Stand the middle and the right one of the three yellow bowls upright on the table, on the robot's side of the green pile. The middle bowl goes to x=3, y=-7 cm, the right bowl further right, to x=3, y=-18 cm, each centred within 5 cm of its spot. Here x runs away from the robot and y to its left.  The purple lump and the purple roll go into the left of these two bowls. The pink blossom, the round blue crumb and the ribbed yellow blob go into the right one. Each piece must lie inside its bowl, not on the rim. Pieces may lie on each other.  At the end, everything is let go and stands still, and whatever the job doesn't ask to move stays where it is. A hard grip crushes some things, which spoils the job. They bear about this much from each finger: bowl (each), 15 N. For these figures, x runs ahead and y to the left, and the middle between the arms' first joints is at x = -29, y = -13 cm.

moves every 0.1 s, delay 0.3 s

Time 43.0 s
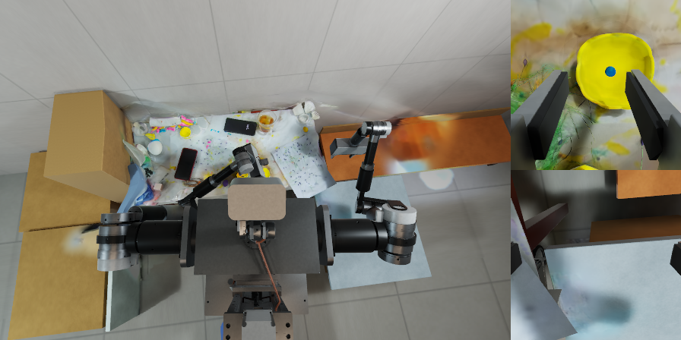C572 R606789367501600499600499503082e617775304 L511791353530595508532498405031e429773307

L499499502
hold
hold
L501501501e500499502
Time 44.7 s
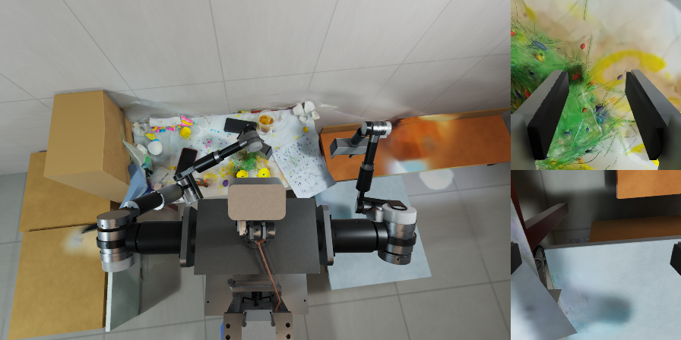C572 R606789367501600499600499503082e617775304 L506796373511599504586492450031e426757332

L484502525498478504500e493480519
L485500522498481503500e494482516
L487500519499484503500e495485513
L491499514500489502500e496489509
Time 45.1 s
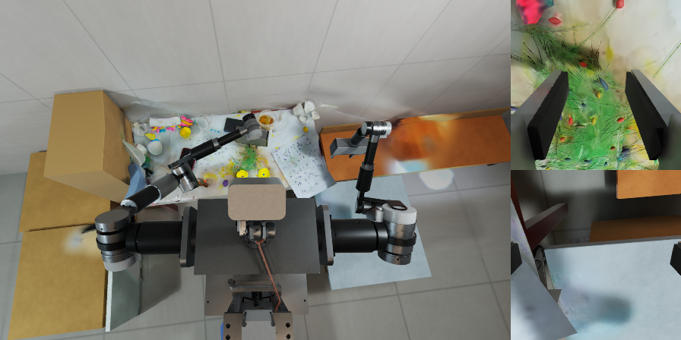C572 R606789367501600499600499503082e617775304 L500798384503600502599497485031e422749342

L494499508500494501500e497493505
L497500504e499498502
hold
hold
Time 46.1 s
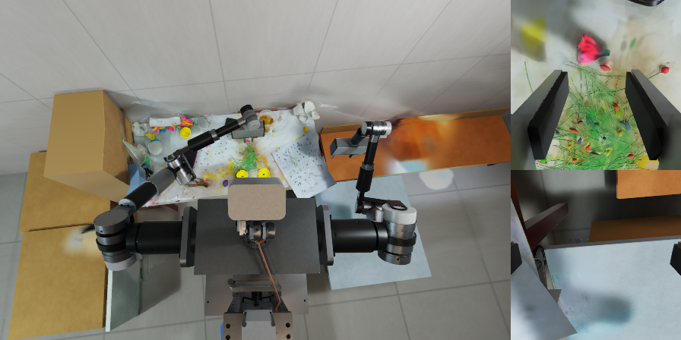C572 R606789367501600499600499503082e617775304 L494799391499600500600501507031e420743347

L499502501
hold
hold
hold
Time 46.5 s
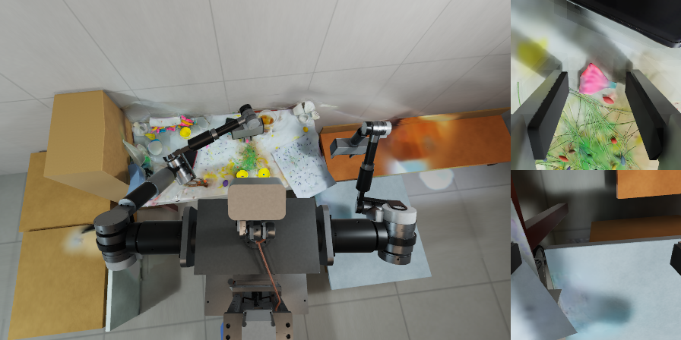C572 R606789367501600499600499503082e617775304 L493803394499600500598501521031e420743347

L500501500
L500502500
L500502500
Le508509491
L500502500e509511490
L502503498
L500503499
L499502500
L500502500
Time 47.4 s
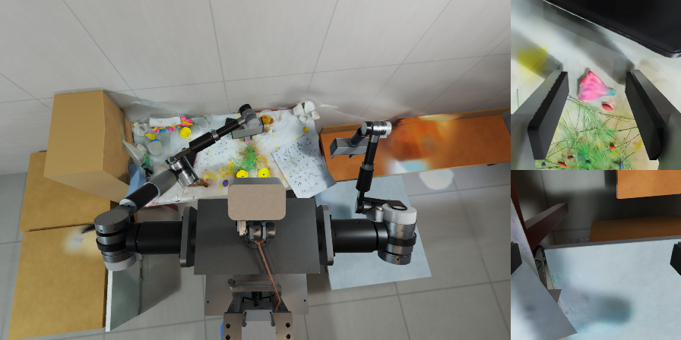C572 R606789367501600499600499503082e617775304 L493804395500600501598500522031e421745345

L500503500e505504495
L500503500e506505495
L501503499
L500500500
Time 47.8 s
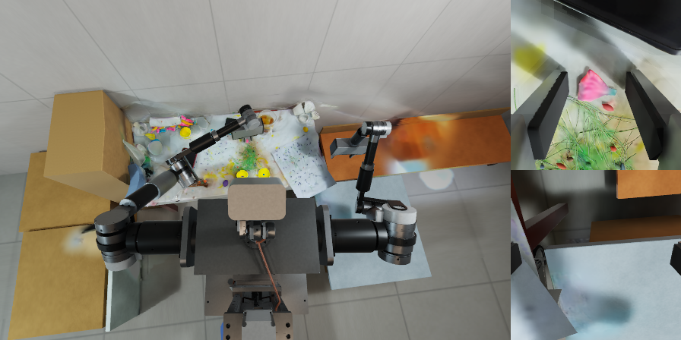C572 R606789367501600499600499503082e617775304 L493804395500600501598500521031e422746344

hold
L500500499
hold
hold
L500501500
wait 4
L500501500500500500487
L500501500500500500487
L500500500500500500495
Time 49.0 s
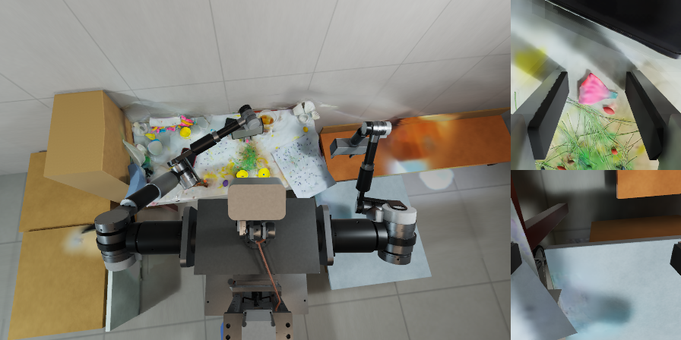C572 R606789367501600499600499503082e617775304 L493804395500600501598500521031e423747343

hold
hold
hold
L500485500
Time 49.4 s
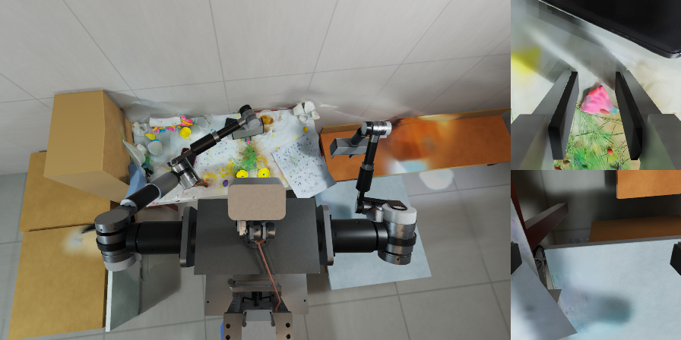C572 R606789367501600499600499503082e617775304 L494805395501600501598499521019e423747343

L500470500
L501481501
L501495501
hold
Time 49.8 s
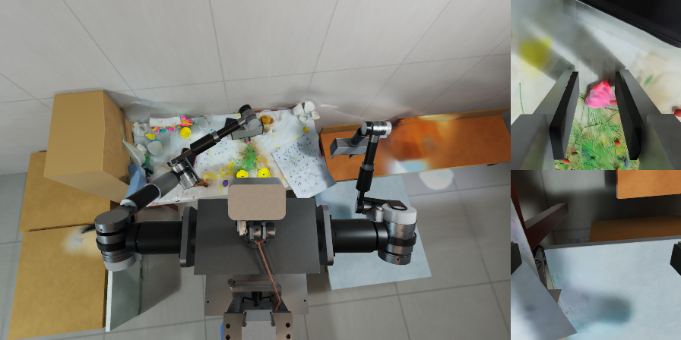C572 R606789367501600499600499503082e617775304 L493802394499600500598501521019e423747343

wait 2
L518499471497503499500e508505494
L549494406489512499500e525515481
L563485360485519498500e538520470
L544483387489515498500e530516474
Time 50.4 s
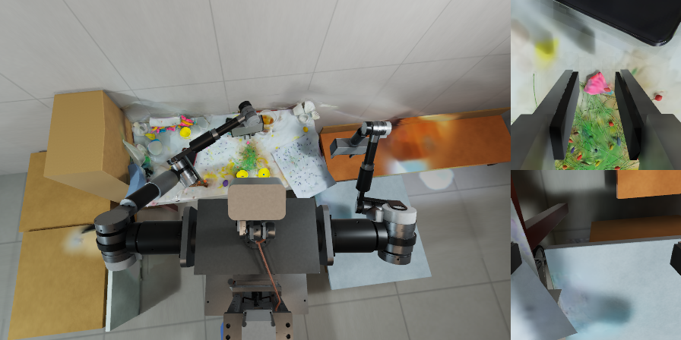C572 R606789367501600499600499503082e617775304 L494798393500600500598500521019e425746343

L518492450495507499500e514507488
L504499491
hold
hold
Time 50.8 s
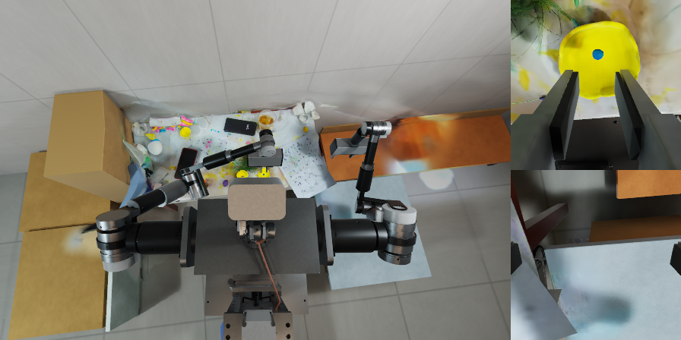C572 R606789367501600499600499503082e617775304 L513793349500599483600500501019e435752335

hold
L500498500500500500510
L500497500500500500510
L500498500
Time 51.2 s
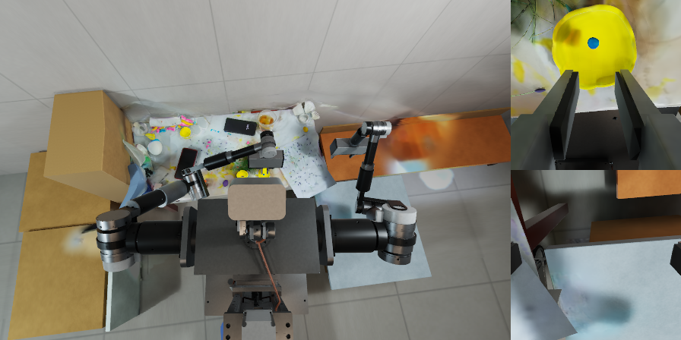C572 R606789367501600499600499503082e617775304 L514793347500598482600500500019e436752334

Le502503496
Le502503496
hold
hold
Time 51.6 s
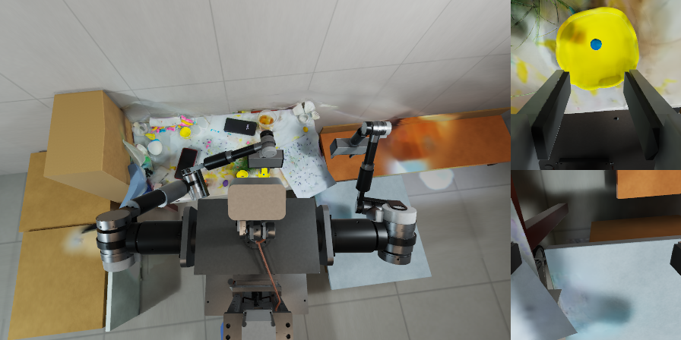C572 R606789367501600499600499503082e617775304 L513792348500599483600501501028e436752334

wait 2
L498501505501501500500e498500501
L492506519503504499500e491498506
L485511537504508498500e484495511
L477512551506510499500e479492516
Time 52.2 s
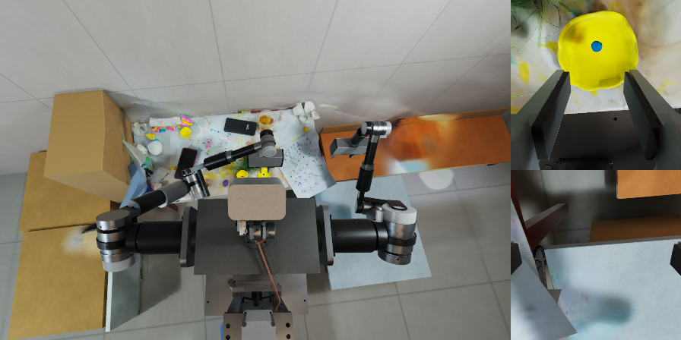C572 R606789367501600499600499503082e617775304 L513792348500599483600500501028e436752334

L472511559507511499500e476490518
L468509561507511500500e475489517
L468506557507510500500e476489515
L473503547507508500500e480491512
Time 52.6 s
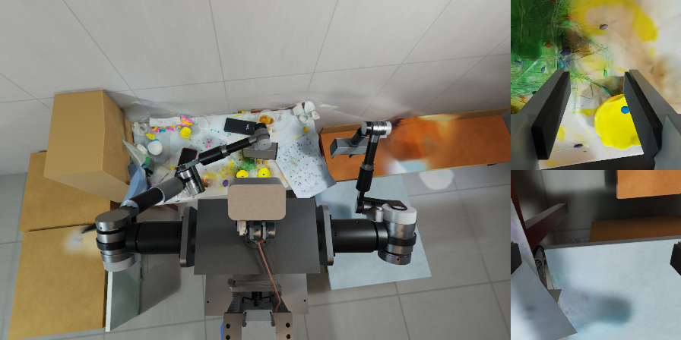C572 R606789367501600499600499503082e617775304 L507796365501599490599498486028e429750339

L481501529504505501500e488494507
L492500511e496497503
L499500502
hold
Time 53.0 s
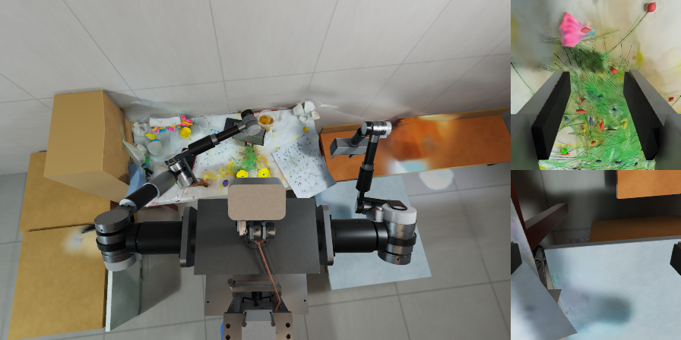C572 R606789367501600499600499503082e617775304 L495799386500600499596500473028e420746344

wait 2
L502505503e501500500
L504514509e503498501
L503515510e503498501
L500507505e501499500
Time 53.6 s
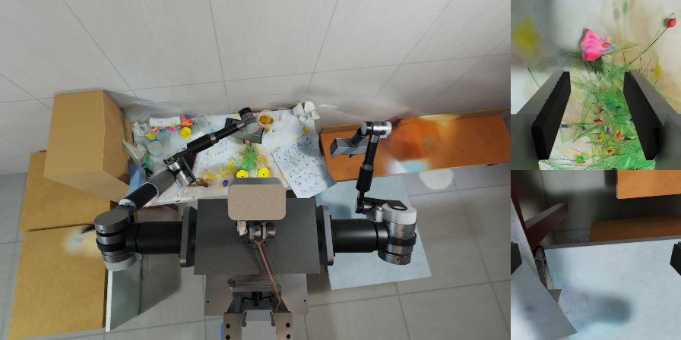C572 R606789367501600499600499503082e617775304 L493799388500600500596500472028e419745345

hold
hold
hold
hold
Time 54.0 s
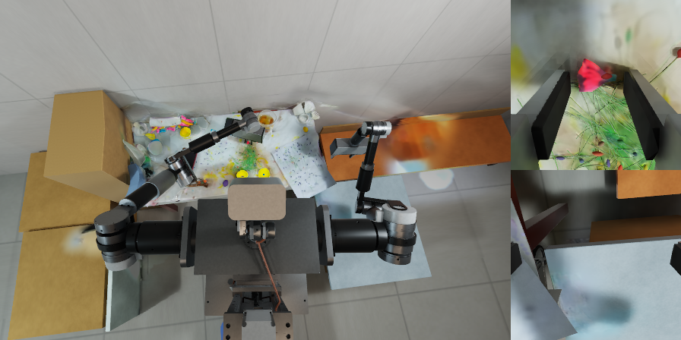C572 R606789367501600499600499503082e617775304 L494804391499600500596500472028e421745345

L500501500
L500502500
L499503499e505509492
Le506510490
L502502498
L501502500
L500503500
L500503500
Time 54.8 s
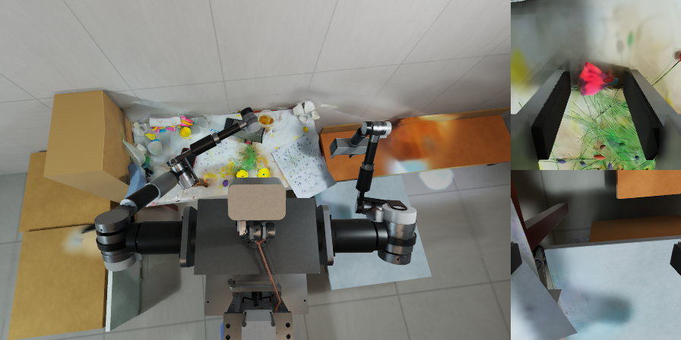C572 R606789367501600499600499503082e617775304 L494804391499600501596501472028e422747343

Le504506494
L500502499e505507493
L501503499
L500500500
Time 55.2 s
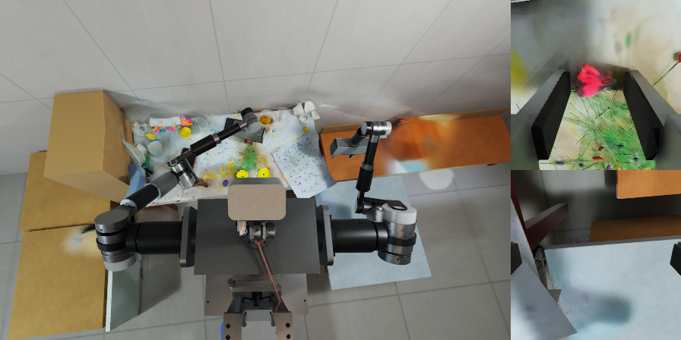C572 R606789367501600499600499503082e617775304 L494804392499600501596501471028e422747343

L500500500
hold
L500500500
L499499499
hold
hold
L500501500
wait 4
L500501500500500500489
L500500500500500500489
hold
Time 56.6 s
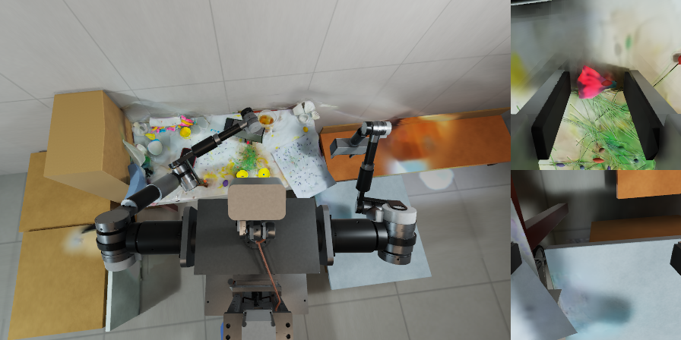C572 R606789367501600499600499503082e617775304 L495804392500600501596501471028e424748341

hold
hold
hold
L500488500
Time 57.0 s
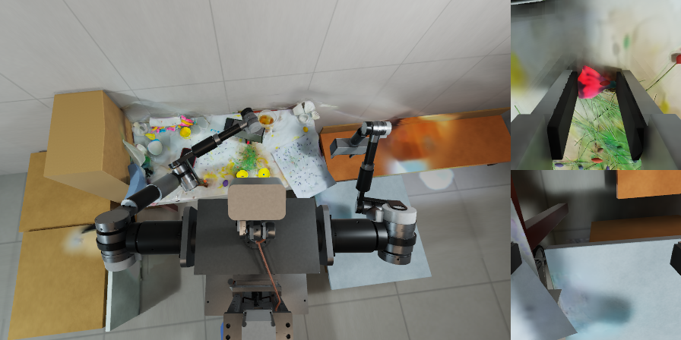C572 R606789367501600499600499503082e617775304 L495804392500600501596500471020e424748342

L500477500
L507467487500502500500
L512459474500503500500
L510476483
L504495497
hold
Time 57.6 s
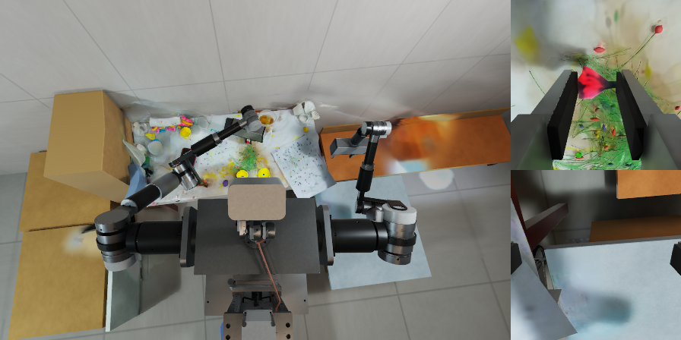C572 R606789367501600499600499503082e617775304 L495795387499600500595501470020e425747342

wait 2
L510506477500501500500e506511489
L533514425500503501500e523530464
L548512388500503500500e537540444
L540504406499502498500e531530451
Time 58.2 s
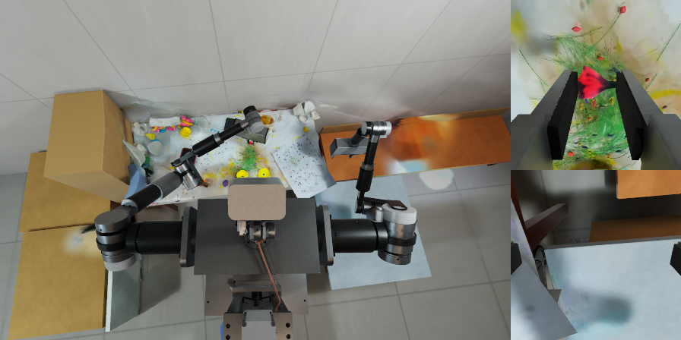C572 R606789367501600499600499503082e617775304 L498790383499600501595501469020e428748340

L518499458e514512478
L504500491
hold
hold
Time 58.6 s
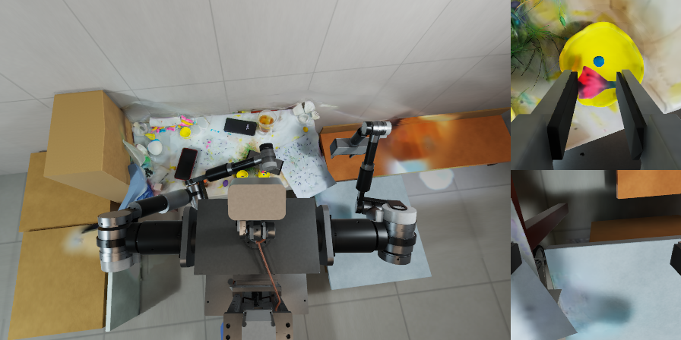C572 R606789367501600499600499503082e617775304 L513793349500600500594500466020e438759325

hold
L500507502e498502498
L499520505e496507493
L498522505e496508491
L498511502e498504496
L499502500
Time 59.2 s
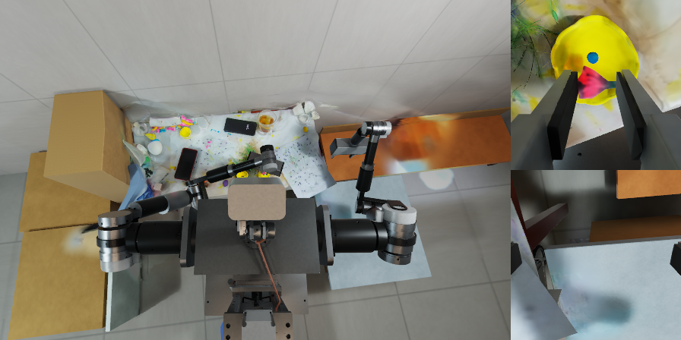C572 R606789367501600499600499503082e617775304 L514794348500600501594500466020e439760324

hold
hold
hold
L500500500500500500507
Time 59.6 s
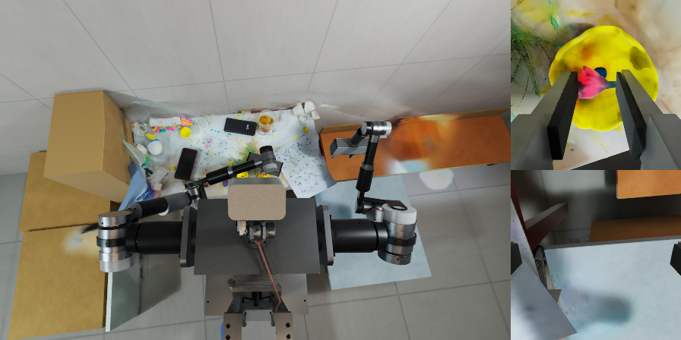C572 R606789367501600499600499503082e617775304 L513800349500600500594500467020e437762321

L500500500500500500507
L500491500
L500482500
L501489501e507499497
L501497501e504501495
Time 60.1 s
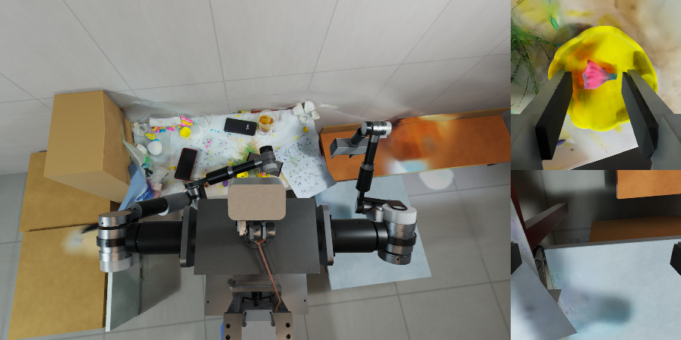C572 R606789367501600499600499503082e617775304 L513800349499600500594501467026e438762321

hold
hold
hold
L490487496493500503514
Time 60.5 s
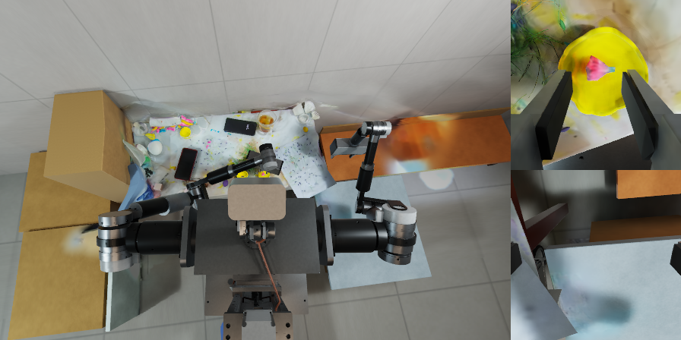C572 R606789367501600499600499503082e617775304 L513795350500600501594500467026e439761321

L479473493486500505514
L488482498492500502500
L499496501
hold
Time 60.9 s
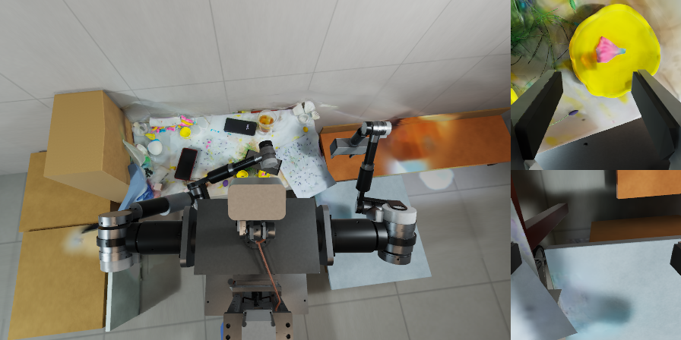C572 R606789367501600499600499503082e617775304 L509792348496600492594501467039e441760321

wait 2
L489503498498500501500e493504499
L459509492495500502500e472516494
L428514484492499502500e449527488
L411515478491499503500e436530482
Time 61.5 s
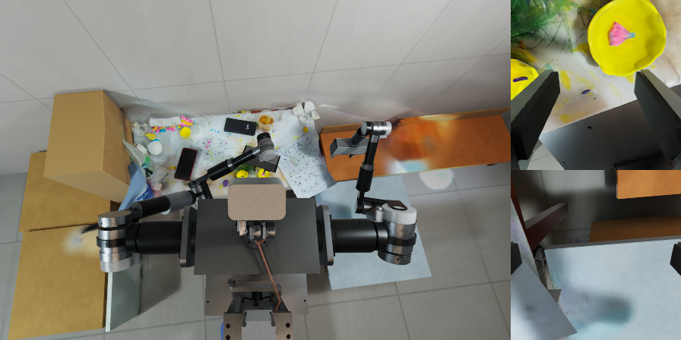C572 R606789367501600499600499503082e617775304 L507789348495599488594500467040e440760322

L417510479493500503500e442523481
L444505486496500502500e460513487
L478503494e483505495
L496501499
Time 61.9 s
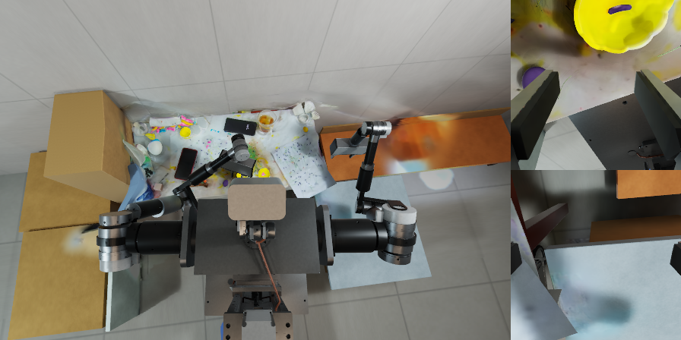C572 R606789367501600499600499503082e617775304 L477794340492597477594500467040e423768318

hold
hold
hold
L500509499e496502497
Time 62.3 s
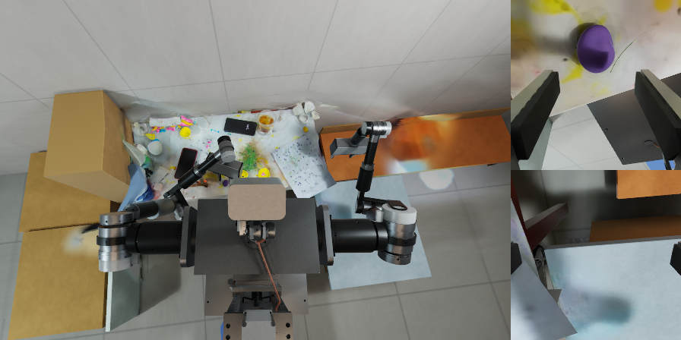C572 R606789367501600499600499503082e617775304 L467795338490596474594501467040e413772314

L499527499e487505493
L498530499e486505492
L497516499e493503495
L498503499
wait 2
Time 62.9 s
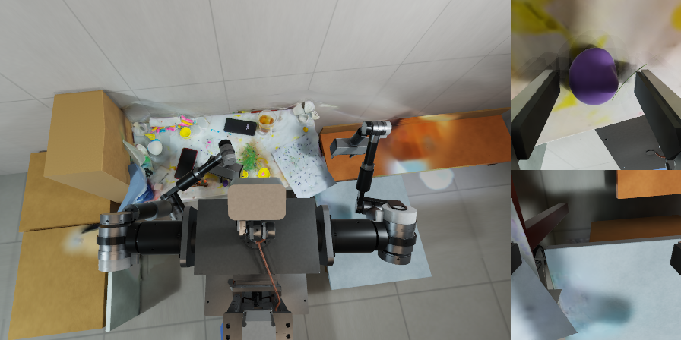C572 R606789367501600499600499503082e617775304 L467803337491596474594500467040e410773312

hold
L501500500500500500475
L500500500500500500475
L500500500500500500492
L500500500500500500493
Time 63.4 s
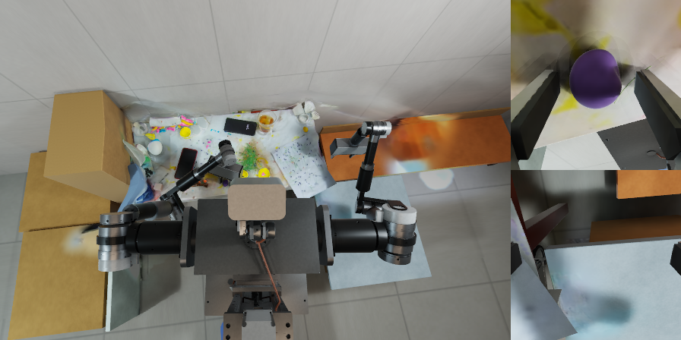C572 R606789367501600499600499503082e617775304 L467804337491596474594500467032e409773312

L500500500500500500493
L500500500500500500493
L500488500
L500476500
L509474504503500499490
L517476508506500498490
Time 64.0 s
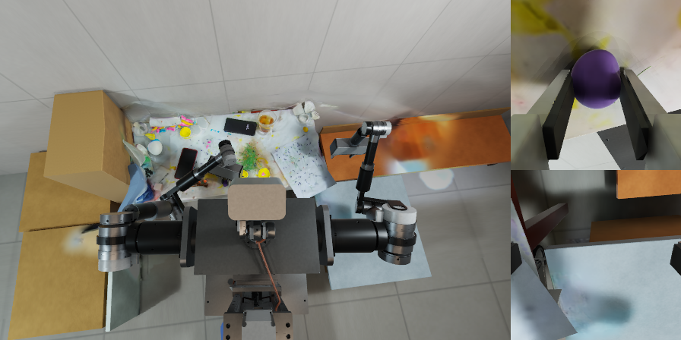C572 R606789367501600499600499503082e617775304 L466803337490596474594500467023e410773312

L511487505504500498504
L503497501
L500500500500500500490
hold
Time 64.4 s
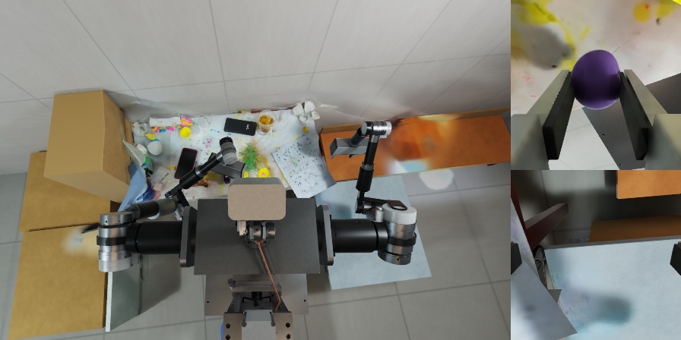C572 R606789367501600499600499503082e617775304 L470794338492597478594500467023e415771315

L500500500500500500504
L517500507502500500500e507493511
L548499520504500499490e518479531
L551498522505501498490e520475534
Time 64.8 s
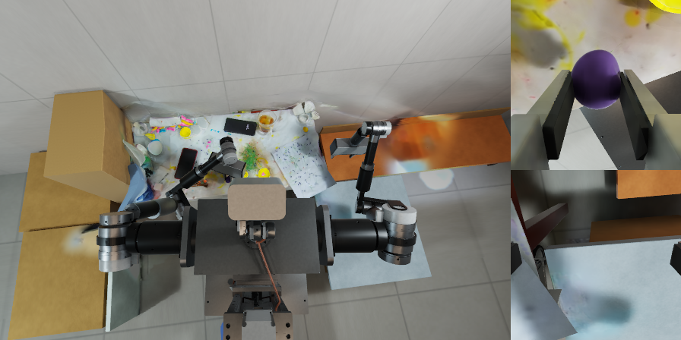C572 R606789367501600499600499503082e617775304 L471793339493598479594500466023e416770317

L523497512503501500504e510487517
L504498503
L500500500500500500490
hold
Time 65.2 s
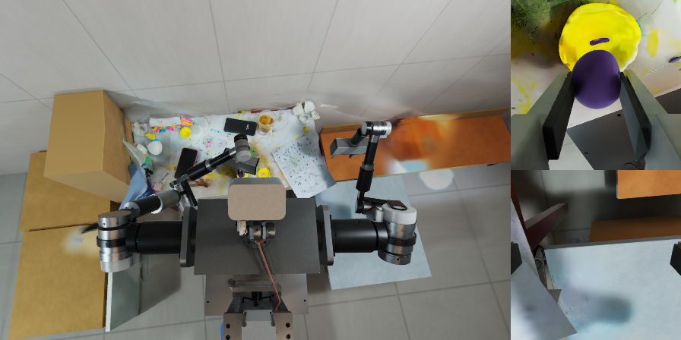C572 R606789367501600499600499503082e617775304 L486792345495599485594500466023e421764325

L500500500500500500504
L501506502e499501499
L502516505500500500490e497503496
L501517506e497503496
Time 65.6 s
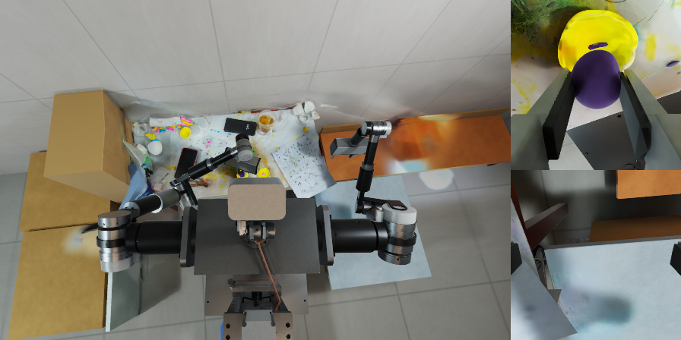C572 R606789367501600499600499503082e617775304 L487792346494599485594500466023e422763326

L499509503500500500504e498502498
L499502500
L500500499500500500490
hold
